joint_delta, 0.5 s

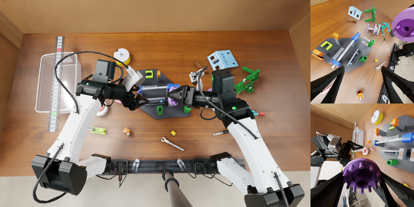R joints 12 66 57 -35 -51 38, 255 -53 266, 25 86 -44, 11 -48 -87, 72. L joints -11 82 69 -54 41 30, 283 77 216, 15 -71 -69, -80 -50 34, 84. Camera 29 18 894, 30 0 -95, -1 -100 -1

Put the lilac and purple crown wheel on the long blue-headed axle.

R499500500500500500459 L453498558489574713501
